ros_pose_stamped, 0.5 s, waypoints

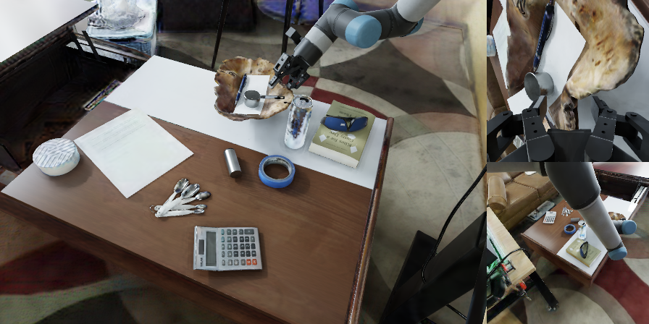R 721 -122 80, 27 66 -70, -30 -63 -72, 55. Camera 337 610 691, 37 -53 -76, -81 -59 3
pose: {position: {x: 0.7210, y: -0.1221, z: 0.0798}, orientation: {x: -0.899, y: 0.198, z: -0.068, w: 0.384}}
gripper: {position: 0.0548}

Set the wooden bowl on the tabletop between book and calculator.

pose: {position: {x: 0.7206, y: -0.1194, z: 0.0778}, orientation: {x: -0.899, y: 0.198, z: -0.067, w: 0.385}}
gripper: {position: 0.0546}
